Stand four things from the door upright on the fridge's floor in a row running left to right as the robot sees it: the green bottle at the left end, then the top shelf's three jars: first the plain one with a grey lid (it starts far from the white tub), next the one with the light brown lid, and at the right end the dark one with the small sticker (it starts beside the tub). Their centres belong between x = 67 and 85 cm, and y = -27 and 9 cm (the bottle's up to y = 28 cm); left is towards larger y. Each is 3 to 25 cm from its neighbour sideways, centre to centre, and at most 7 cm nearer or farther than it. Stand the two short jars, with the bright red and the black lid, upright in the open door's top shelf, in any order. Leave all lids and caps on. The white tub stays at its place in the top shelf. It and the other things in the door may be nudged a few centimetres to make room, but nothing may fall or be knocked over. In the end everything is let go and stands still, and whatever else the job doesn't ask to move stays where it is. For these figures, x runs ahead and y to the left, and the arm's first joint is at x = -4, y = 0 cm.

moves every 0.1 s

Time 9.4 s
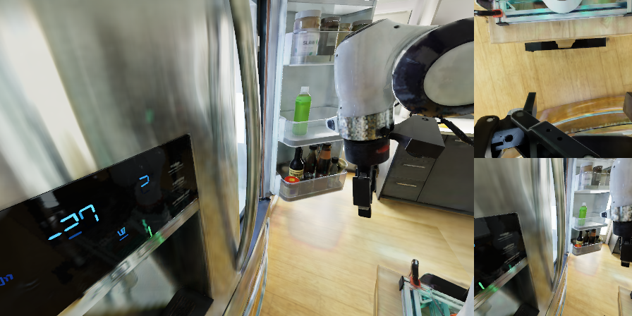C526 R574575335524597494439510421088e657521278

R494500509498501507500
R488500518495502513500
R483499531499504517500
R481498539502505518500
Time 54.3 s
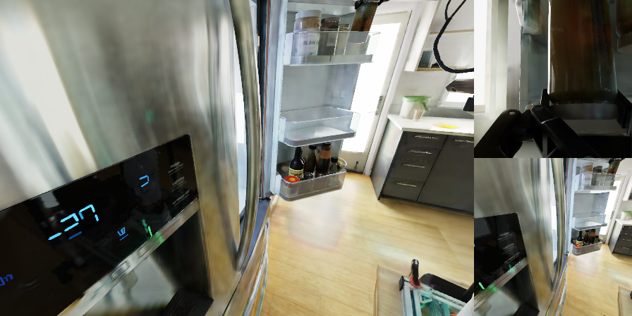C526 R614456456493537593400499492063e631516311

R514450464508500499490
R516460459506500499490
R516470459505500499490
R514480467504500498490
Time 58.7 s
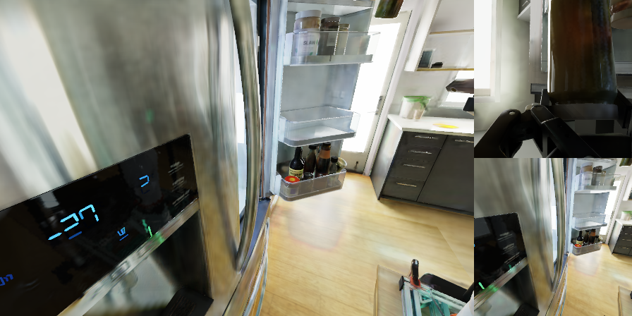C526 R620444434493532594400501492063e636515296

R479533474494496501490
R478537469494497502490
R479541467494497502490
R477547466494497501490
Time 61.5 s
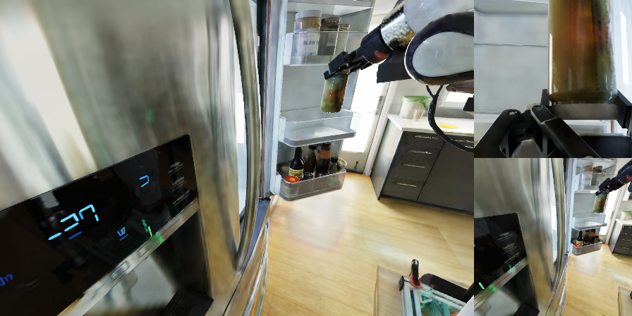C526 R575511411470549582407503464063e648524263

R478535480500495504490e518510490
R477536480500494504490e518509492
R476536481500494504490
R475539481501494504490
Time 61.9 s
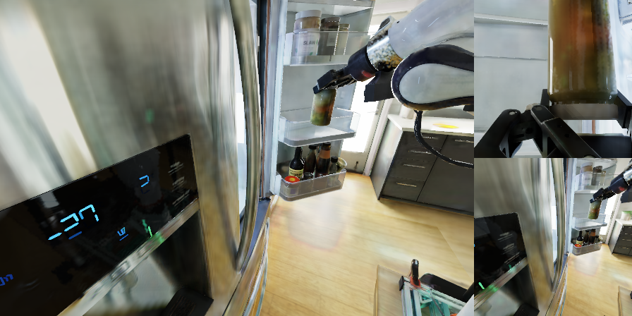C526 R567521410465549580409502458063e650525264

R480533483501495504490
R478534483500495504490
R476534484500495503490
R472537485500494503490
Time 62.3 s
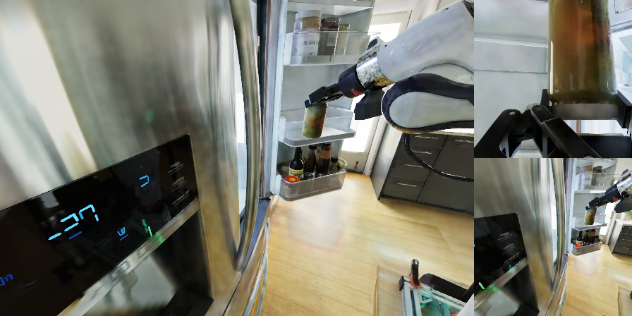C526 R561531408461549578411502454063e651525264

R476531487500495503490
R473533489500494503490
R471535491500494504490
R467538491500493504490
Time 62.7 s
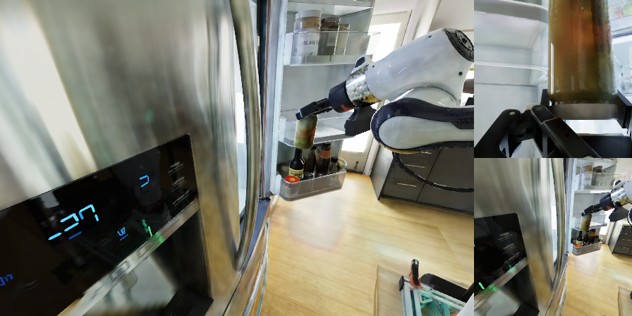C526 R554540406456549576414502449063e650523267

R472532492500495503490
R470533492500494503490
R469532492500494503490
R466535491500493503490
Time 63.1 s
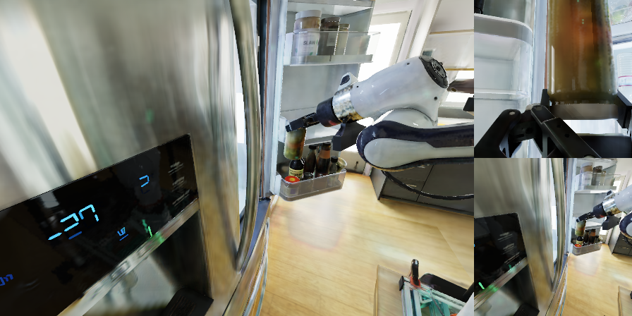C526 R546550406452548573417502444063e648521271

R472530491499494503490
R471531492499494503490
R469531492500494503490
R466533492500493503490
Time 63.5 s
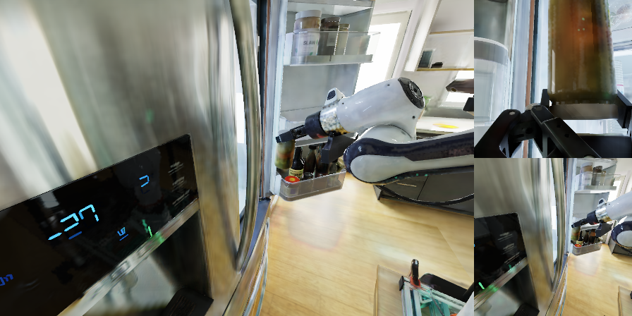C526 R538559407448548570420501440063e644518278

R471528492500494503490
R470530492500494502490
R468530493500493502490
R465532492500492502490
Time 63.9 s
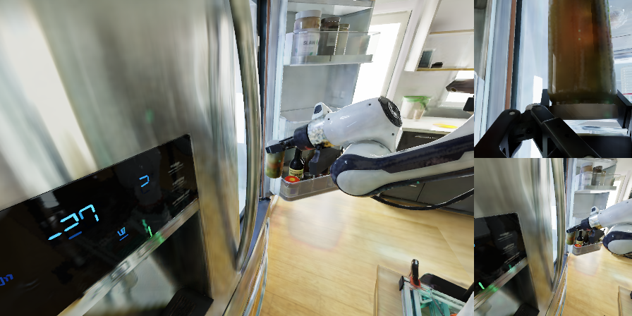C526 R530569407444549567424501435063e638516285

R471525492500493502490
R469526494500493502490
R466525495501492501490
R462526496501492501490
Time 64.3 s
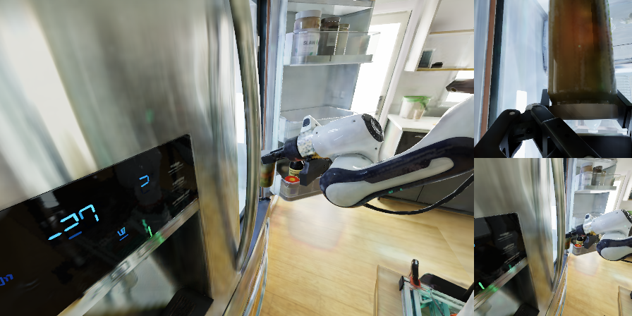C526 R522578407440549563427499431063e632515294

R467520496501493501490
R465522497501492501490
R464522498502492501490
R461524498502491501490
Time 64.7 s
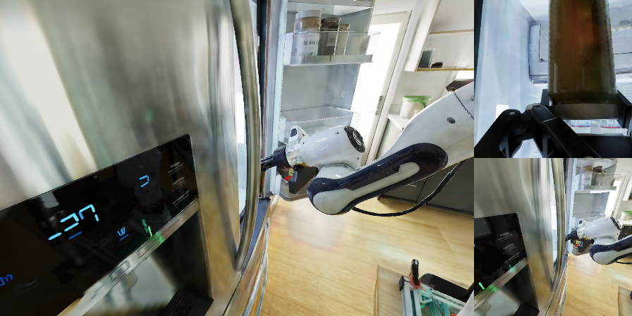C526 R513586407436549559432499427063e625515303

R466519496502492501490
R464520497501492501490
R462521497501491501490
R458522497501490501490
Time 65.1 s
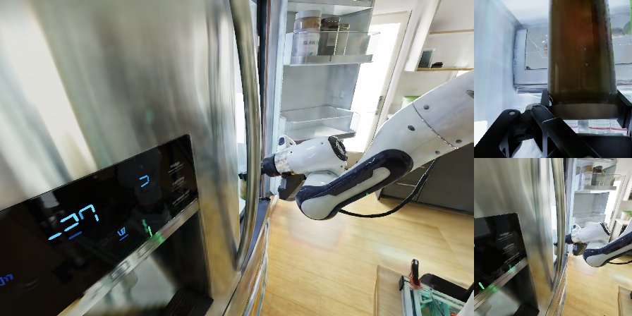C526 R504594409433550555437500423063e617517312

R465517496500492501490
R462518496499493502490
R460519496499493502490
R456520495499491502490
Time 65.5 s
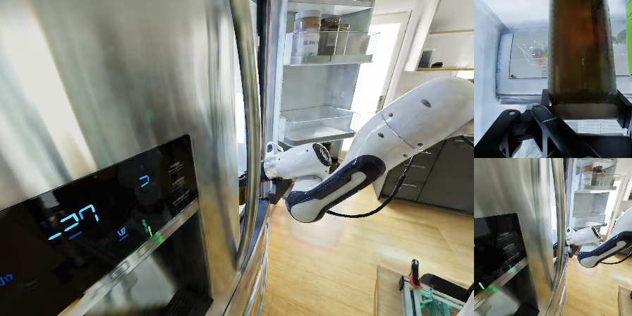C526 R495602410430551551442501419063e610521321

R462515493499492502490
R461516495499492502490
R460517497499493502490
R457518498499492502490
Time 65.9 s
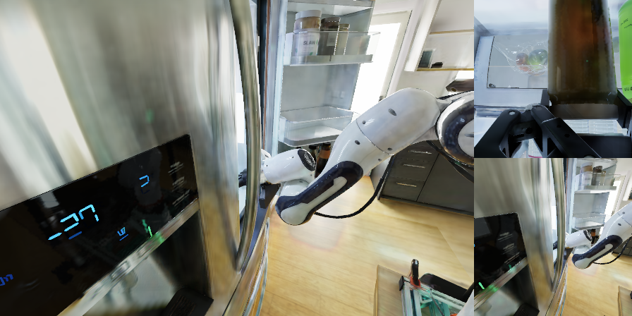C526 R485609411428552546448502415063e604526329

R464513496499493502490
R463515497498493502490
R462516498498493501490
R464514497497493501490
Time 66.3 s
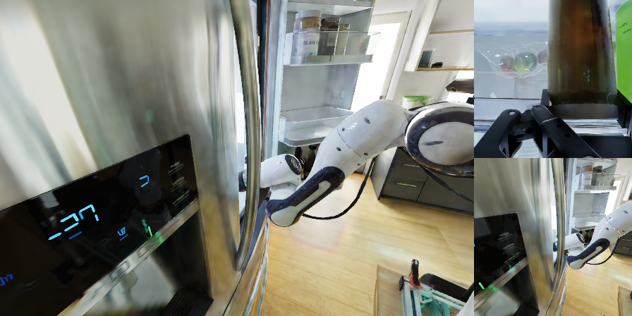C526 R476616413425552541453502412063e599533337

R466515497497494500490
R470514497497495500490
R473512496498496500490
R480506492498497500490
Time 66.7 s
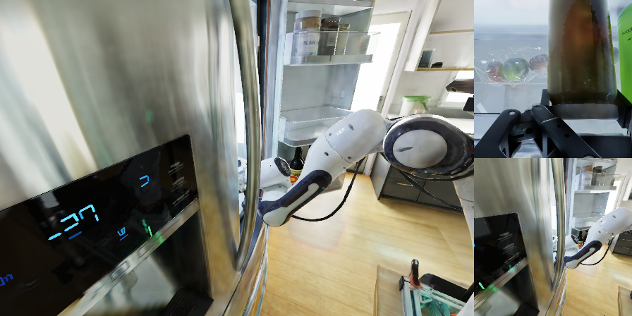C526 R469622415424553537457501410063e596539344

R483506490498497500490
R486505488499497499490
R488505488499497499490
R489505488499497499490
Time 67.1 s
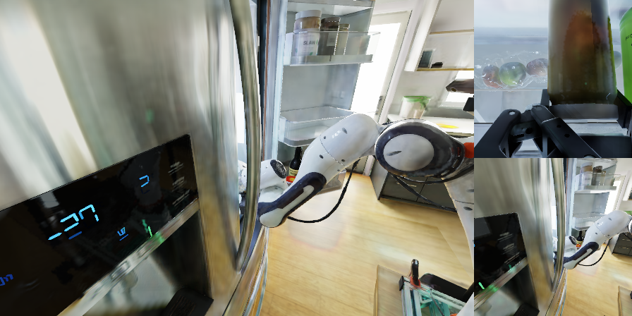C526 R466625416424554536457500410063e594542346

R490505487499497499490
R491505486
R492505486
R492504486
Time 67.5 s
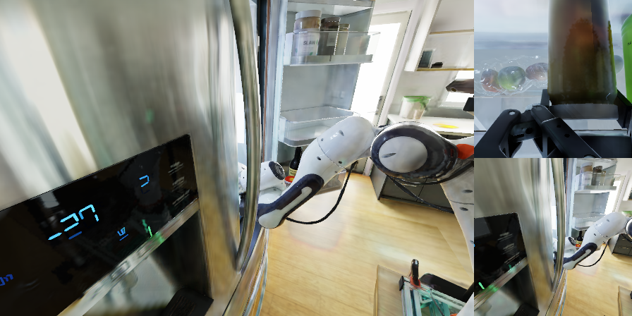C526 R466627416424554536457499410063e593544347

R493502485
R493502484
R494502484
R494502484
R494502484
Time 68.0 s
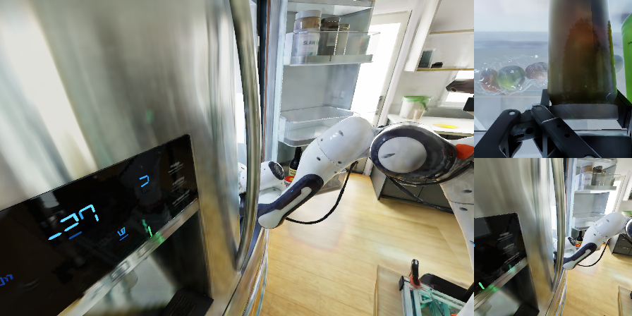C526 R465627416424554535458500409063e593544347

R495502485
R497502488
R500503492
R502503496
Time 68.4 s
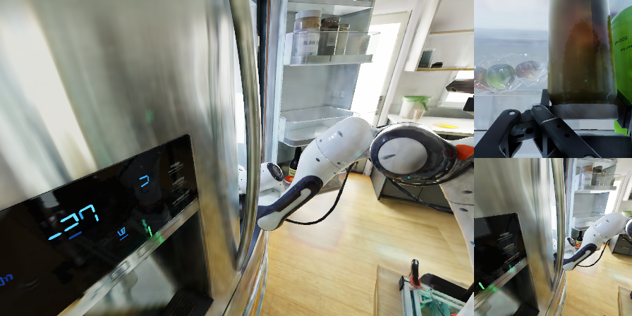C526 R463627413423554534460500408063e592544346

R504503499
R504503499
R504502499
R504502499500500499514
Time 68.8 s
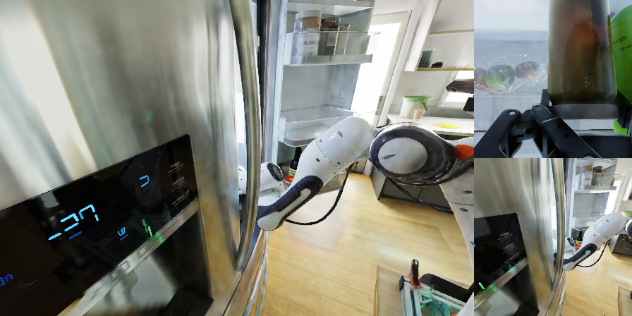C526 R463627413423554534460500408063e592544346

R504502499500500499513
R504502499500500499513
R504502500500501499510
R503500500
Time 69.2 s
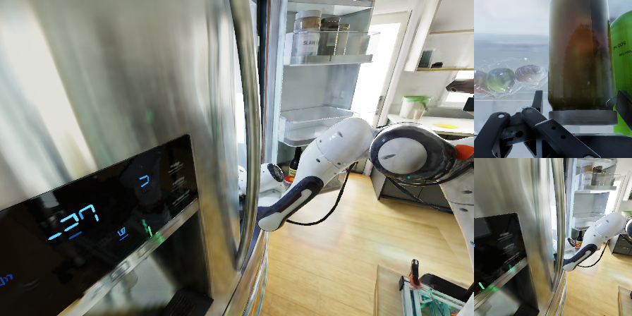C526 R464628412423555533460500408076e592544346

R501498500
R500496500
R500495500
R501496501
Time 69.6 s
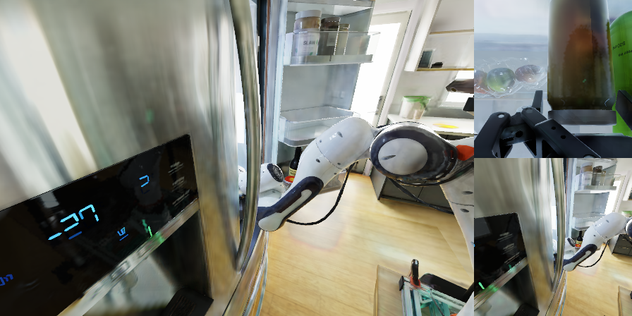C526 R464627412423555534460500408076e592544346

R501498501
hold
hold
hold
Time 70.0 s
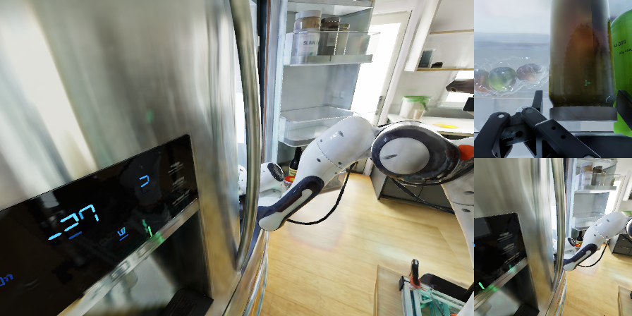C526 R464627412424555534459500409076e592543346

hold
hold
hold
hold
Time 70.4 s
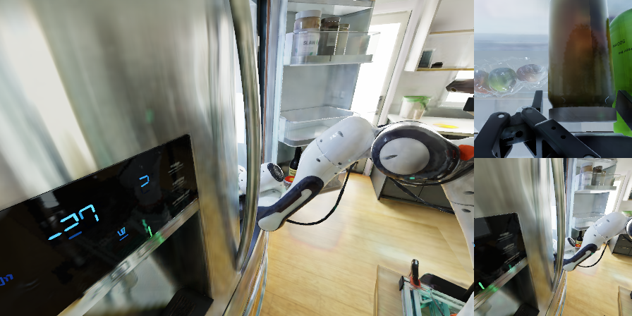C526 R464627412424555534459499409076e592543345

hold
R510489495500502499500
R520478490499506498500
R533465489498510494500
R544455488496513491500
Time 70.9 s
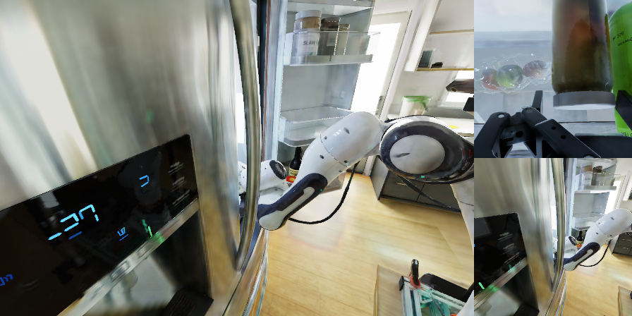C526 R468622412426556538453499411076e594538340

R554448495495515489500
R561443502494516489500
R564441507494516491500
R563442508494515493500
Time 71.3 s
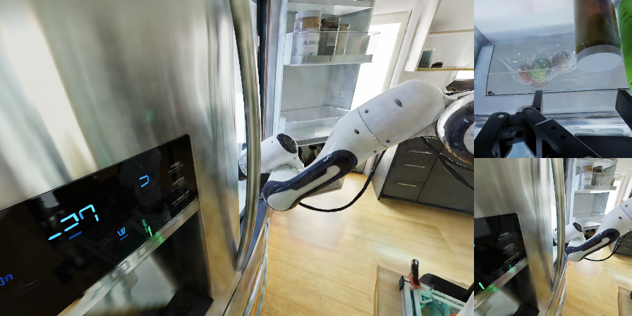C526 R483604414438564546440499420076e605524326

R560443505496513494500
R557444503497510494500
R555442499498509494512
R553440497499508495512
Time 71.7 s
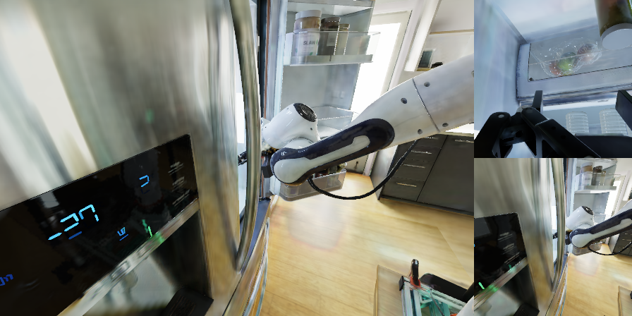C526 R499586416447568550430498428081e616518311

R552437495499508496512
R552436495500507496500
R553436496500507497500
R553436496500506497500
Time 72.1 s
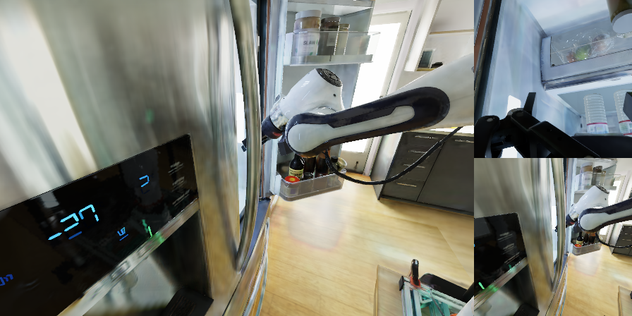C526 R514567414452570553424498435088e624515296

R552436495500506497500
R550435494500505497500
R548433494501504498500
R546432495501503498500
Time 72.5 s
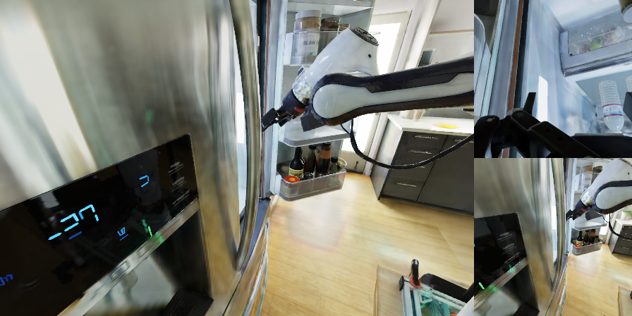C526 R530549412457570556420499440088e631516284

R546432497501503499500
R546432497501503499500
R546432498
R546432499501502498500
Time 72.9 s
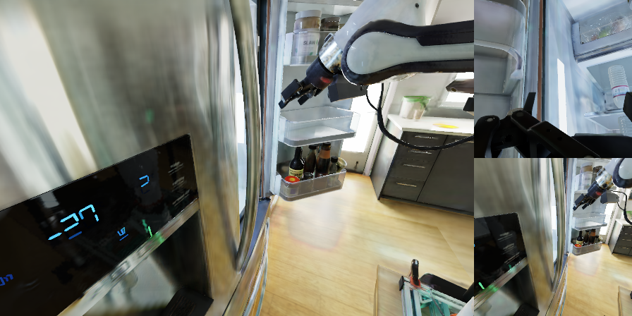C526 R544530410458569558418498443088e636518278

R547431501501502498500
R547431502502501499500
R548432505
R549433507503501499500
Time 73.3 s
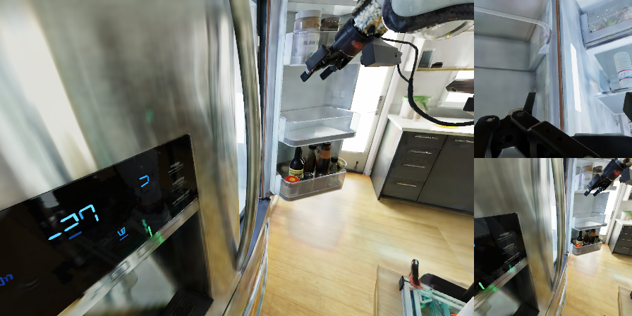C526 R559511409458568560417498444088e639518275

R549433509503500499500
R549433512504500500500
R550435516504499500500
R549436522504499500500
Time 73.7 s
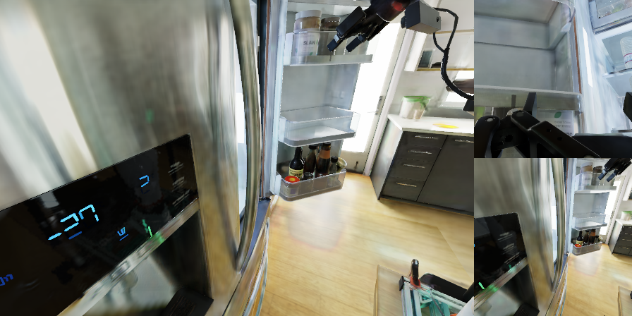C526 R576492409456565563417498444088e641518277

R548439531505498500500
R546440540505497500500
R542446552506496501500
R540450561506495501500
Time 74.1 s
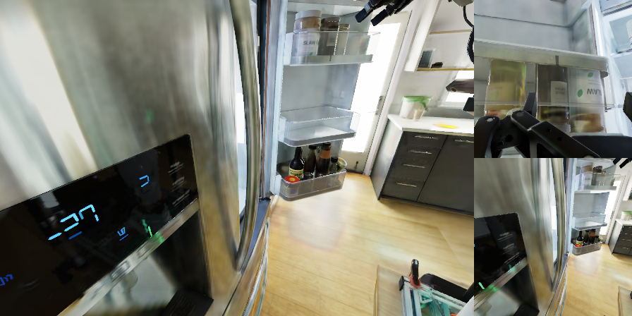C526 R592475415451559565419497442088e641517285

R529462565506495501500
R521471565506496500500
R512479561506497499500
R505485549505498497500
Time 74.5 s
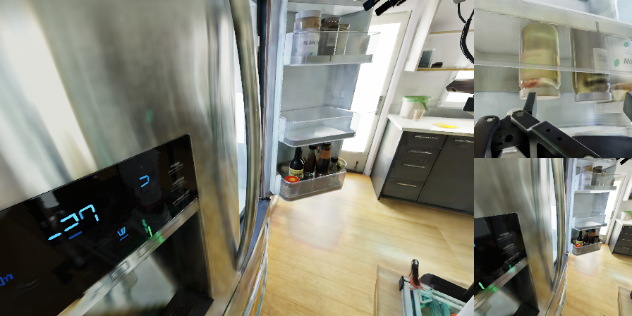C526 R601467430445552565422496437088e639515299

R500490543504498497500
R497494538503499496500
R495496535503499497500
R495498532502500496500
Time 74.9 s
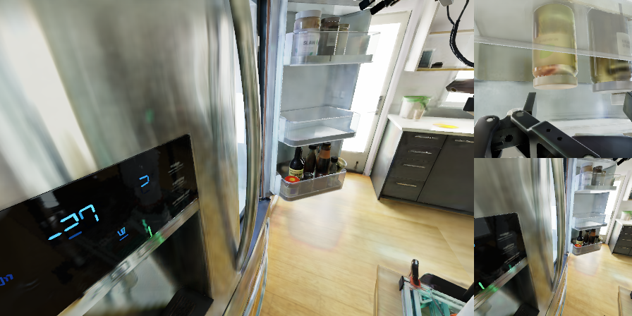C526 R602465439442549565424496436088e636515309

R495500529502500496500
R496501526501500496500
R497502524501501496500
R498502522501501496500
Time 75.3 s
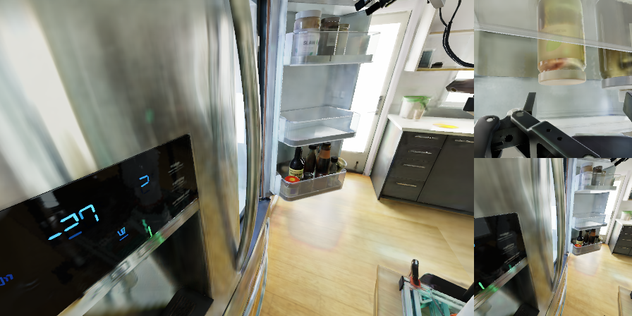C526 R601465443441548566424496435088e635516314

R499503522501501496500
R499503522501501496500
R500504520501501495500
R500505518501501495500
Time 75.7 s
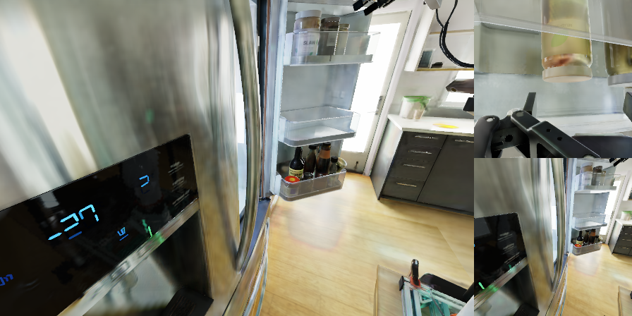C526 R601464446441547566424497435088e634517316

R499505515500501495500
R499505513500501495500
R500505512500501495500
R500505512500501495500
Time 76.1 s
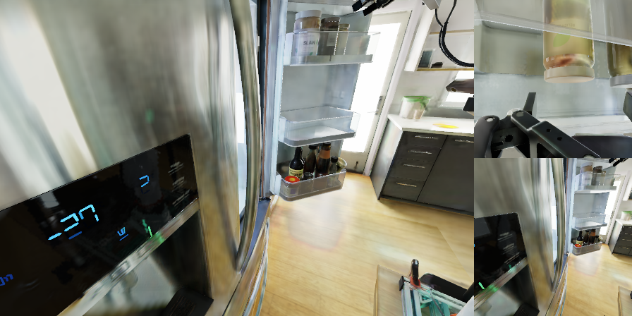C526 R601465446442548566424497435088e633517318

R499504512500501496500
R498501509501501497500
R498498505
R498496499
